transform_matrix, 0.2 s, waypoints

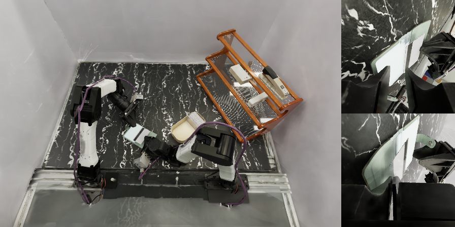R 200 86 27, 45 73 -51, 26 44 86, 2. L 286 154 31, -40 -67 -62, -29 -55 78, 22. Camera -179 -40 931, 51 0 -86, 1 -100 1
right matrix: -0.857 0.258 0.446 0.200 0.516 0.444 0.733 0.086 -0.009 0.858 -0.513 0.027; gripper: 0.002
left matrix: 0.870 -0.295 -0.395 0.286 -0.493 -0.550 -0.675 0.154 -0.018 0.782 -0.623 0.031; gripper: 0.022

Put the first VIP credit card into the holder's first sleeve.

right matrix: -0.860 0.254 0.443 0.203 0.510 0.434 0.743 0.091 -0.003 0.864 -0.503 0.028; gripper: 0.000
left matrix: 0.863 -0.313 -0.397 0.286 -0.505 -0.556 -0.660 0.156 -0.014 0.770 -0.638 0.027
